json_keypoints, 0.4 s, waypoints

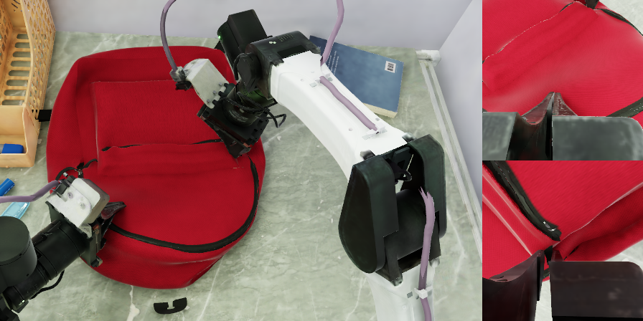R 437 -95 64, 11 30 -95, 88 -48 -5, 8. L 308 86 95, 75 -64 -16, -65 -76 -1, 0. Camera 5 -4 760, 50 -12 -86, -5 -99 12
{"right": {"points": [423.4, -130.3, 178.2, 424.9, -87.9, 65.1, 449.3, -101.3, 63.8]}, "left": {"points": [217.8, 163.0, 114.8, 301.4, 78.5, 95.1, 314.4, 93.7, 95.4]}}

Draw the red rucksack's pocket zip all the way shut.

{"right": {"points": [425.5, -144.9, 186.9, 434.0, -108.7, 72.3, 451.3, -118.8, 72.2]}, "left": {"points": [210.8, 168.9, 100.3, 291.5, 85.6, 67.8, 304.6, 100.7, 67.8]}}
